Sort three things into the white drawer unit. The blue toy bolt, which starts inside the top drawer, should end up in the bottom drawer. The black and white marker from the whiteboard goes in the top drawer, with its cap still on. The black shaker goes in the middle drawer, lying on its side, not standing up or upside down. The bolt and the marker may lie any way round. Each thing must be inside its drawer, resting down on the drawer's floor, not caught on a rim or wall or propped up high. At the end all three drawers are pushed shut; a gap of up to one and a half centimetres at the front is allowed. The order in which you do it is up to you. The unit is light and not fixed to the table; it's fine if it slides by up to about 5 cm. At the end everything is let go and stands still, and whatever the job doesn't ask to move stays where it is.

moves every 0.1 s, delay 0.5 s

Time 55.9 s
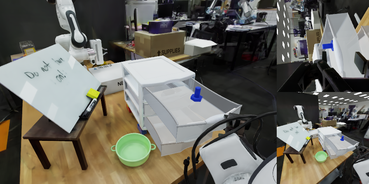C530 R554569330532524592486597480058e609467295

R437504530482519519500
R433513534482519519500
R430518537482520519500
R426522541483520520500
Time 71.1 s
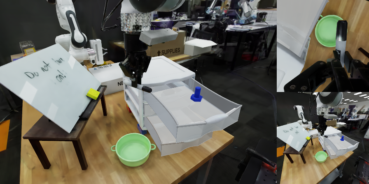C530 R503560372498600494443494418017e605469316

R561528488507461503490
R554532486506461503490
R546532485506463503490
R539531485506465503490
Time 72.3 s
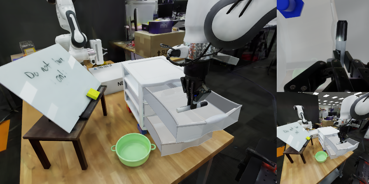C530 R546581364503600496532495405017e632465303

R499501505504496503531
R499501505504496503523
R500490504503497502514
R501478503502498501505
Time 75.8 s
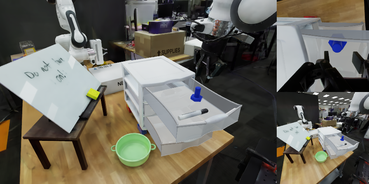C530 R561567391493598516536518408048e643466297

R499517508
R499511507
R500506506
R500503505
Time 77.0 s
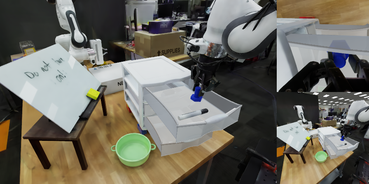C530 R560581392493598516536518409027e636465303

R499503498
R500503498
R501503497
R501503497
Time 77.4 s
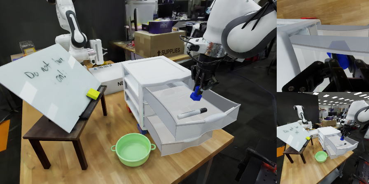C530 R560581393493598517536518408023e636465303

R502503497
R502503497
R502503497
R502503497
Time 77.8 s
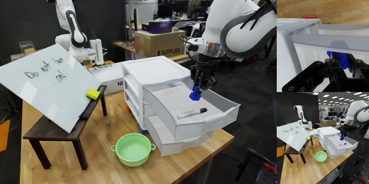C530 R559581393493598517536518408023e636465303

R502502497
R502502497
R502502497
R502502497
R502502497
R502502497
R502502497
R502502497
R502502497
R501491496
R500480494
R499461486
R497442480
R497432462
R499429446502500503490
R504443429501500499490
R510457418500501495490
R514474412499501492490
R515484410498501490490
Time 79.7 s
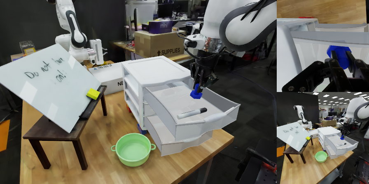C530 R558573389497599514536515408023e639466300

R516489412498501490490
R516491413498501490490
R515495417498502490490
R514500421498502490490
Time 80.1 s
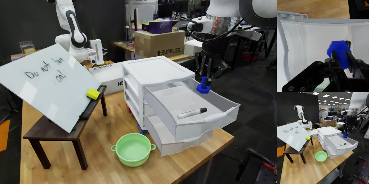C530 R559560369504599514537512408023e650469291

R510517439498501493490
R507533456499501497490
R504544477
R499549491
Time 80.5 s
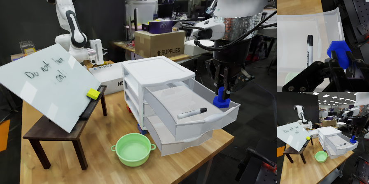C530 R562559344518598511537504407023e656472286

R491537509499501503490
R485523522499500503490
R478509542501500505490
R474500559502499507490
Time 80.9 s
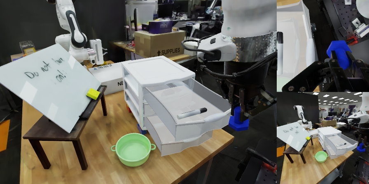C530 R564566329526596510537500407023e656472285

R470495569503498508490
R467493574503497508490
R466493576504496507490
R465493577505495507490
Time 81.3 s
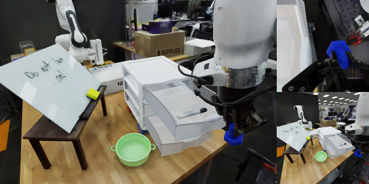C530 R562577332526596510536500407023e650470288

R465493578505495507490
R464493578505495507490
R466492574504496507490
R467492570504496507490
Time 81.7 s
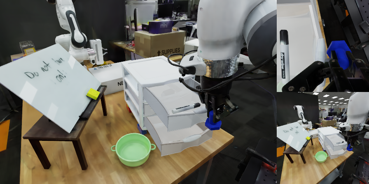C530 R555578352519597513535506406023e641467292

R472492559503496505490
R476492550503496504490
R479491541502496502490
R482490537502496502490
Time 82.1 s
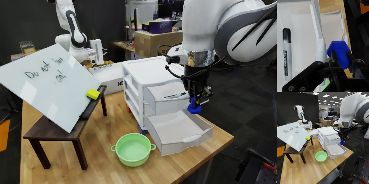C530 R547578373513597518536513407023e630465300

R486490527501496502490
R490489520501496502490
R493489513501496502490
R495488509501497502490
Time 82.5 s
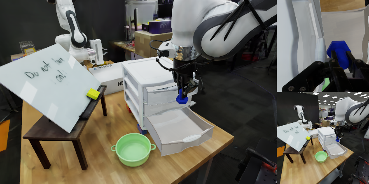C530 R541579387511597520536515408023e621465308

R500489498502502504490
R504490487503508505490
R510496472504517507490
R516502459505524509490
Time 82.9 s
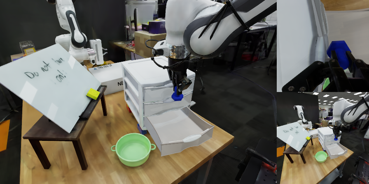C530 R539579392511597520536515408023e617465311

R517518459506527509490
R517532466506527509490
R513551479506528509490
R510566491506529509490
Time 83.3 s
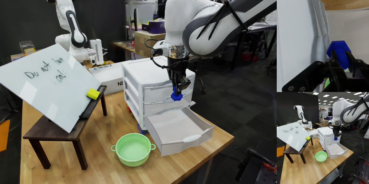C530 R538579391511597520530516406023e618465311

R506571498505528508490
R502572501503527508490
R498558501502519506490
R496545500501513505490
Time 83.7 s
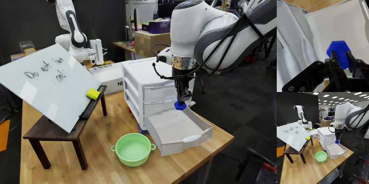C530 R541588380510597522502522402023e618465310

R495532501501507503490
R494523504501504503490
R495512506501503503490
R496504506501502502490
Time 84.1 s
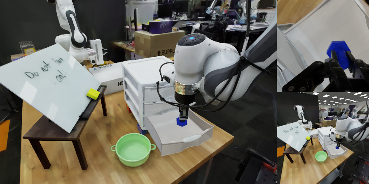C530 R544610380510597524476526406023e610467317

R497499505501502502521
R498501502501501501521
R498501501501501501521
R498499501501501502513
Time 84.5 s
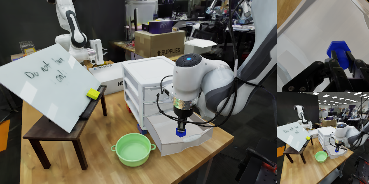C530 R544620379510597523471525408023e604471324

R497497502501501502505
R497495503
R497495503
R498495503
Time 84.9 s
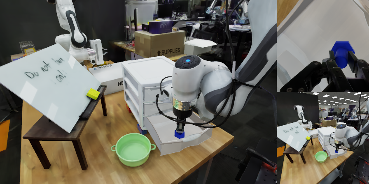C530 R544621379510597524470526408039e602471325

R500496502
R501497501
R501497500
R501497500
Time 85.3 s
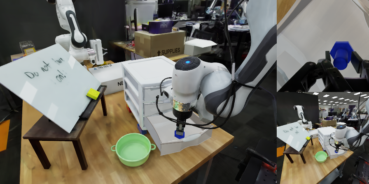C530 R543621380509597524470525408043e602472326

R501497499
R501497499
R502498499
R502499498
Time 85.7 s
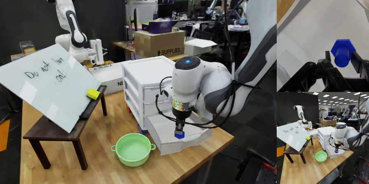C530 R543621380508597524469526408043e602472326

R503500498
R503501497
R503501498
R502500498
hold
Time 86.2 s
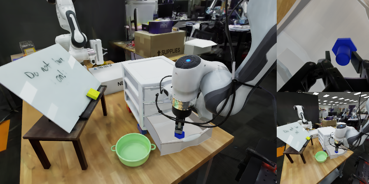C530 R542620381508597525469526409043e602471325

hold
hold
hold
hold
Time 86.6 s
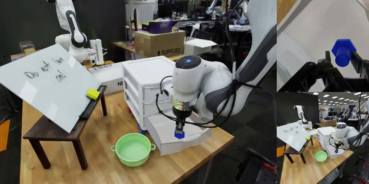C530 R543620380508597524469526408043e603471325

hold
R499489498
R498477496
R498458487503500499500
R499444477506500497500
R500439458513500494500
R501440441520500493500
R507459428524501492500
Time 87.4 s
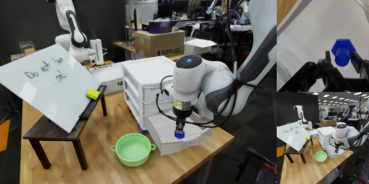C530 R542619380508597525469526409043e605470323

R514478425526501492500
R523506430523501494500
R528528437520501495500
R527541452518501495460
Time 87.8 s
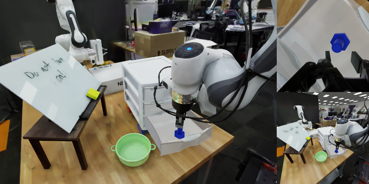C530 R540603372512593534471537412043e612467312

R523547463517501495460
R513548480520501493460
R506549492524501491469
R498547505526501490478
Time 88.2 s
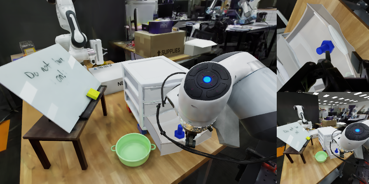C530 R546600349519580557475560424043e616465301

R492547511526502490487
R489544518519502492500
R490540524512503494500
R488530537506503496500
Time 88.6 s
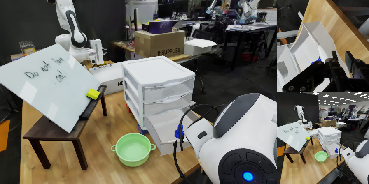C530 R556610343523562575480578441013e603469304

R485520547503502497500
R478512558502502498500
R473509564
R470511568499501497500
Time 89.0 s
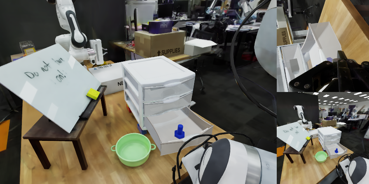C530 R556618349527542587487591461000e582479312

R468513571499501496500
R468514569499500496500
R469514565499500496500
R474515554498500496500
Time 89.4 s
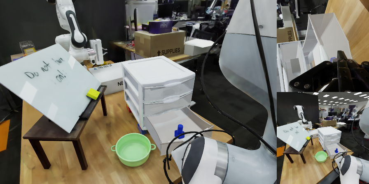C530 R551620365528537589486593466000e575485318

R478515544498500496500
R481515535497500497500
R482515530497499497500
R486515520497499497500
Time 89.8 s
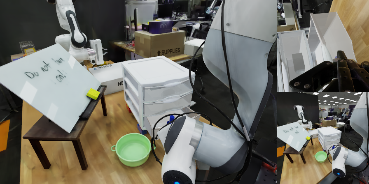C530 R544620386529535589486594468000e575487325

R490515513497499497500
R492515506497499497500
R493515504497499497500
R494513492497499497500
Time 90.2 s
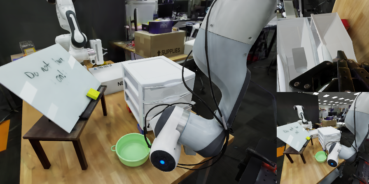C530 R539620398530535589486594468000e573490329

R494512479497499497500
R496502459498499497540
R499492441498500497540
R505471435499500497540
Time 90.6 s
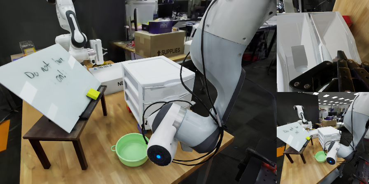C530 R538620400530535589486594468000e573491330

R510451436500500497540
R513447449500500498540
R515449461499501498540
R516466477499501498540
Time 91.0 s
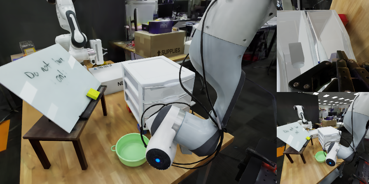C530 R535621393529537588487593466011e573490327

R515481487499501497540
R514493493499501497533
R512499493499501497524
R510501493499502497516
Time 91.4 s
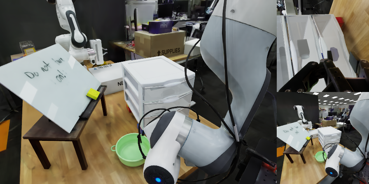C530 R534609377528536589487593466046e577484319

R509500494499502497507
R507499495
R504498496
R502498497
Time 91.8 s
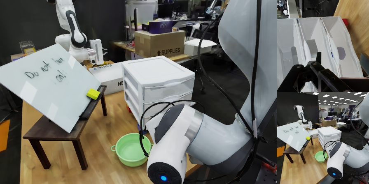C530 R536604375528536589487593466080e582479316

R500498499
hold
hold
hold
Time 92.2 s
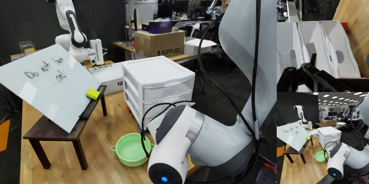C530 R538605374530536588489593466087e582479316

hold
hold
hold
hold
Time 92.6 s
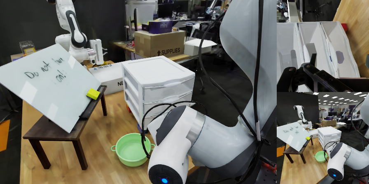C530 R538604373530536588489593466087e582479316

hold
hold
hold
hold
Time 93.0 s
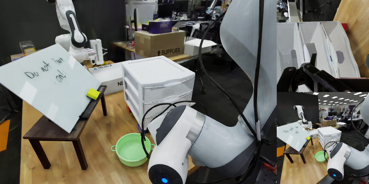C530 R538604373530536588489593466087e582479316

hold
hold
hold
hold
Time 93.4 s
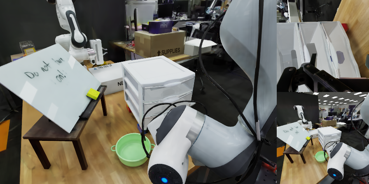C530 R538604373531536588489593466087e582479316

done
